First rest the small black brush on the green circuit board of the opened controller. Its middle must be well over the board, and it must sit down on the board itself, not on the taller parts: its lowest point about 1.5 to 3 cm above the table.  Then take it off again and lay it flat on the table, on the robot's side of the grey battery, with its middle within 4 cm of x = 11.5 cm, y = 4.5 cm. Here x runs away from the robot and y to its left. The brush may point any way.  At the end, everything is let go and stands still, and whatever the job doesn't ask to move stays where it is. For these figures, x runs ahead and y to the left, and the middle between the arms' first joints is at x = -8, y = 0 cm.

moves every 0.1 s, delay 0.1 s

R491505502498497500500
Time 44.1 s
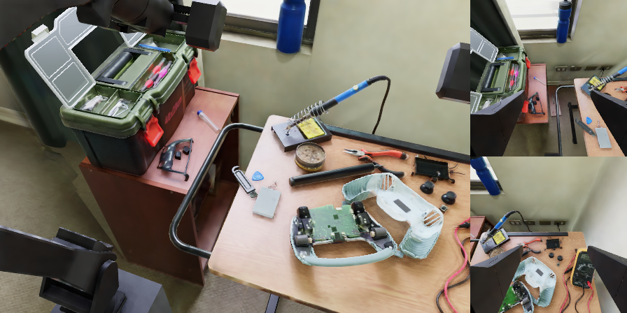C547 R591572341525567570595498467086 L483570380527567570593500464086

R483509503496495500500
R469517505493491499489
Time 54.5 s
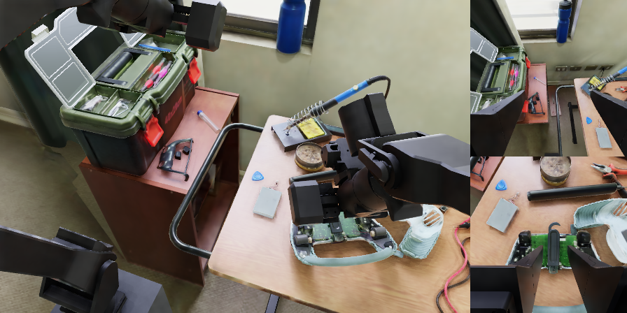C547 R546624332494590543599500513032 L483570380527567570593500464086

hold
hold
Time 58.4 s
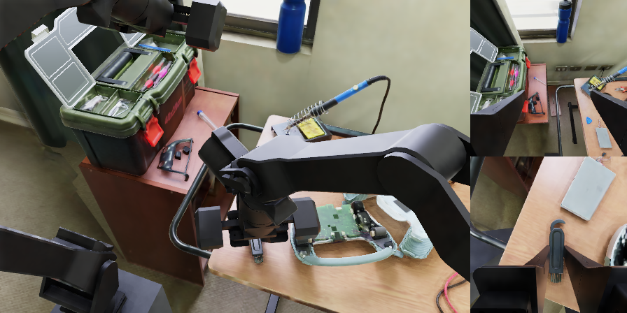C547 R512638326499597522599499512015 L483570380527567570593500464086

R500499501500500500514
R500499501500500500512
R499495500500500500515
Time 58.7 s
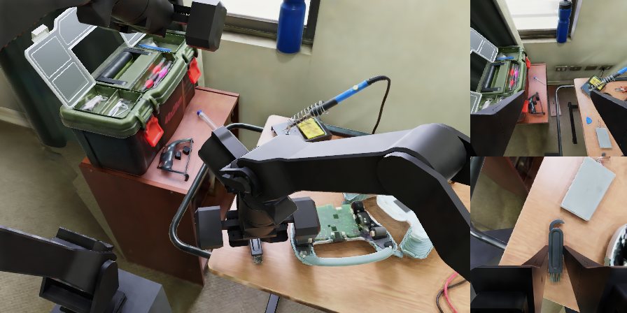C547 R512638326499597522599499512019 L483570380527567570593500464086

R500493500
R500480499500500500514
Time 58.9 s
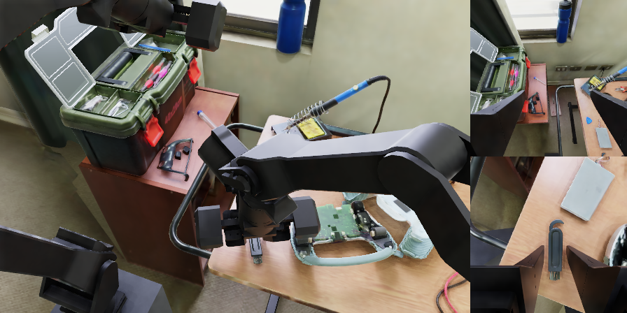C547 R512637326499598522599498512031 L483570380527567570593500464086

R500470498501500501510
R500459496501500501534
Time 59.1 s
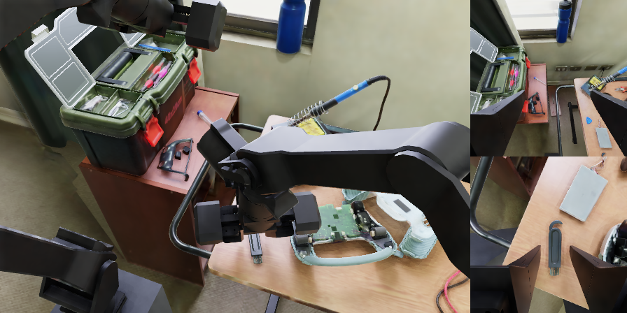C547 R512633326499597522599499512041 L483570380527567570593500464086

R501456493500500500528
R501463492500500500530
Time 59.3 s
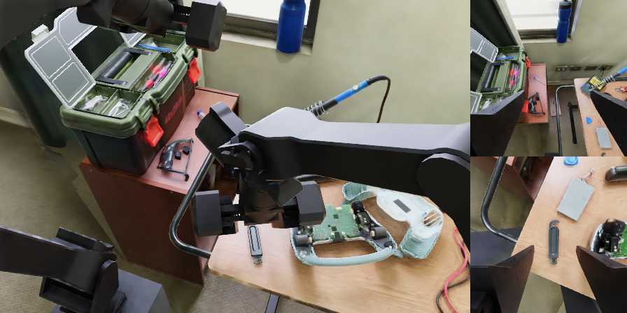C547 R512625325498597523599499512065 L483570380527567570593500464086

R501473493500501500512
R500487495500500500508
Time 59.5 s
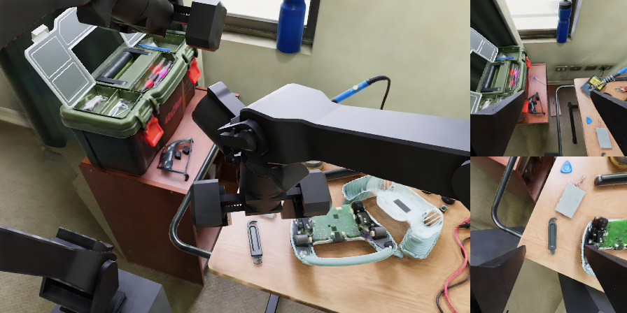C547 R512619324498597523599499512078 L483570380527567570593500464086

R500495498
hold
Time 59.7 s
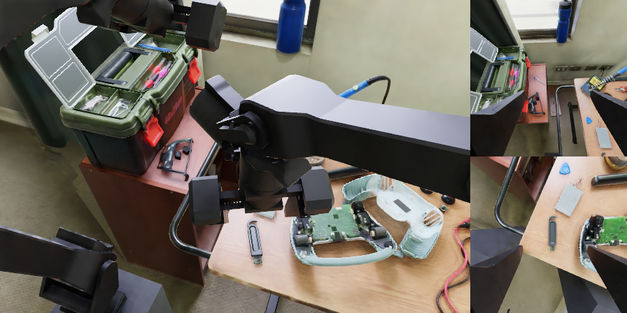C547 R512616323498597523599499512086 L483570380527567570593500464086

hold
hold
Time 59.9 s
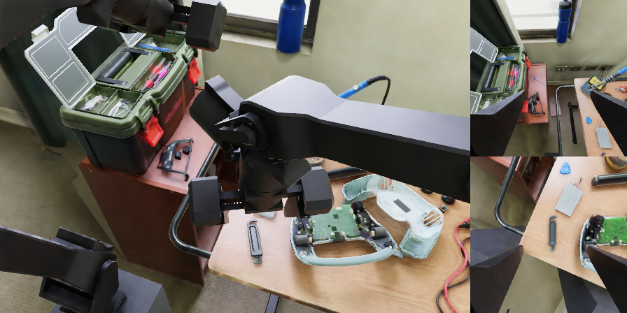C547 R512616323498597523599499512086 L483570380527567570593500464086

hold
hold
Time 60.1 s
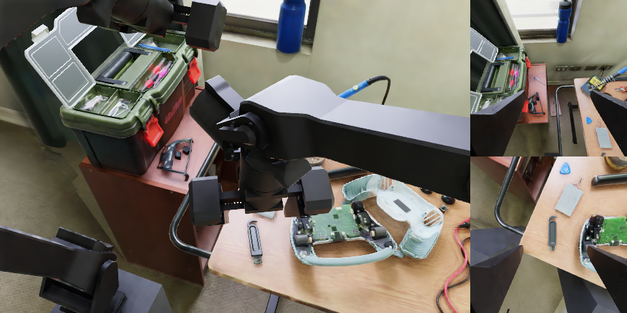C547 R512616323498597523599499512086 L483570380527567570593500464086

hold
hold
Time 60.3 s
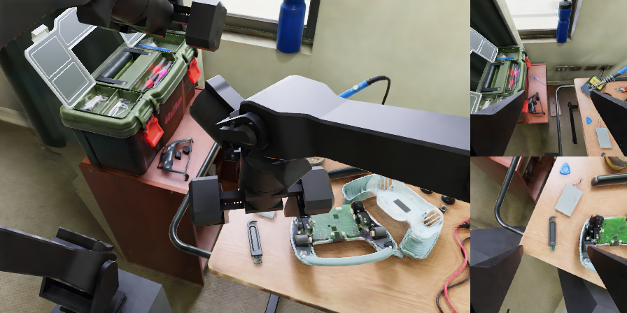C547 R512616323498597523599499512086 L483570380527567570593500464086

hold
hold
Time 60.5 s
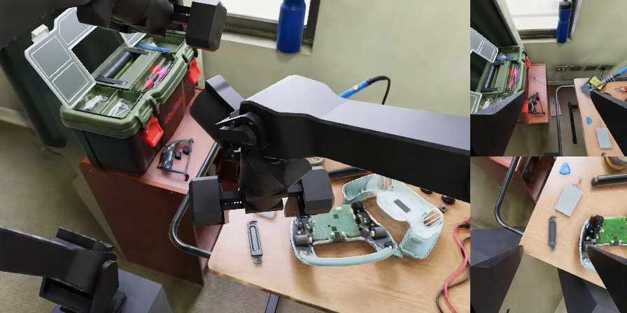C547 R512616323498597523599499512086 L483570380527567570593500464086

hold
hold
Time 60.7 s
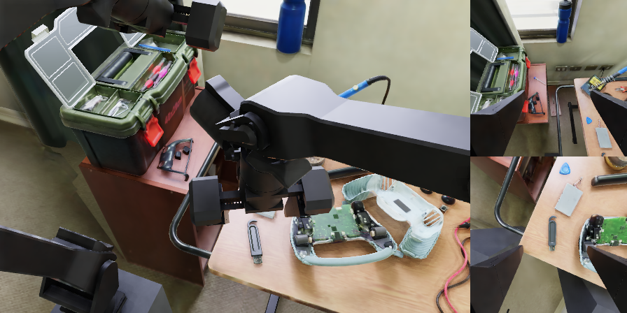C547 R512616323498597523599499512086 L483570380527567570593500464086

hold
hold
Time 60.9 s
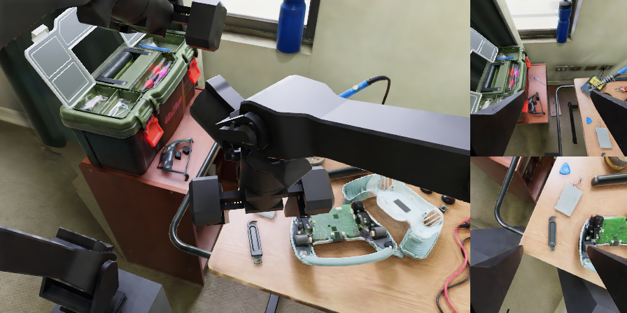C547 R512616323498597523599499512086 L483570380527567570593500464086

done
